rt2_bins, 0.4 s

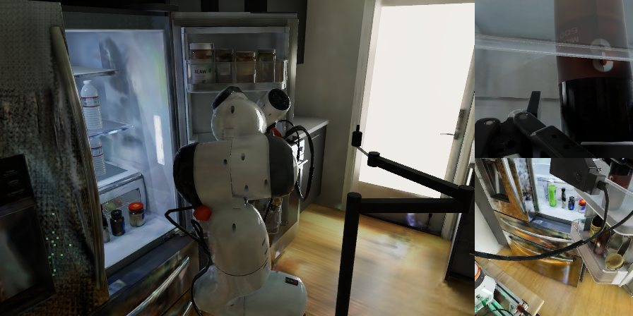R 411 -437 434, 74 -40 -53, 48 88 0, 80. Camera -406 456 789, 65 -68 -34, -72 -69 0

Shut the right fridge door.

0 126 129 129 128 128 128 23
